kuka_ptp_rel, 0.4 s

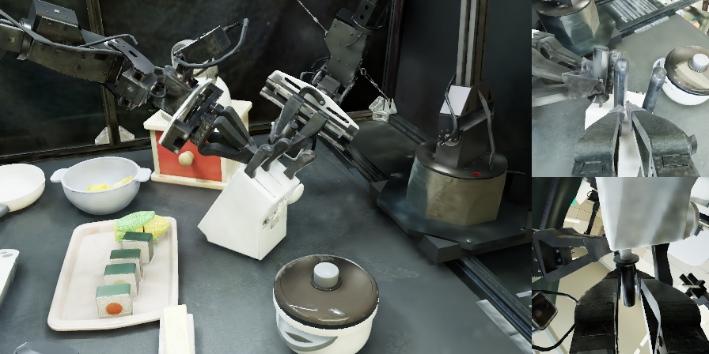R joints -64 7 57 69 90 -4, 46 -216 157, -70 69 -15, -56 -67 -48, 13. L joints 15 35 -12 110 -41 -90, 36 -171 145, -43 -75 -50, -87 49 0, 0. Camera -530 -7 435, 84 -27 -48, -30 -95 0

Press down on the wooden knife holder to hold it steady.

R: PTP_REL {A1 0.36, A2 3.06, A3 -0.96, A4 0.35, A5 -0.96, A6 -1.91}
R: GRIP(0.0)
